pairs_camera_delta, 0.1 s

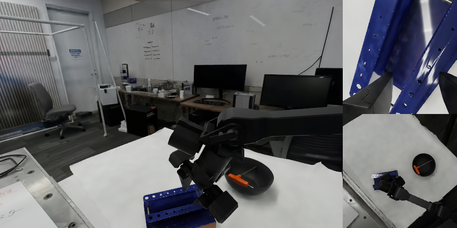R 52 216 449, -25 78 57, 60 59 -54, 37. Camera 475, -3 -95 -32

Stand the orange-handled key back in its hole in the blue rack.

position x=+11 y=-2 z=+7 rotation rx=+2.7 ry=-7.2 rz=-6.7 grip=-1
